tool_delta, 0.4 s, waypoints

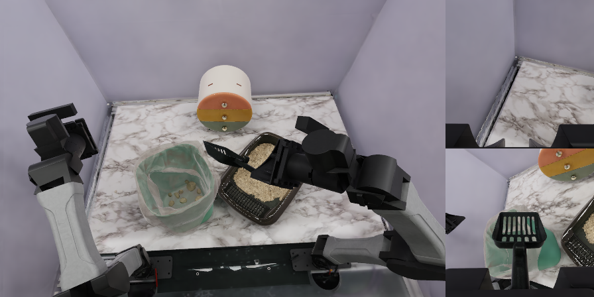R 76 527 255, -65 54 53, 71 68 18, 20. L -405 594 391, -30 52 80, 93 0 35, 30. Camera 925, -1 84 54, 100 1 0

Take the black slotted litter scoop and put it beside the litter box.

R554666467458525467480 L500500500500500500499
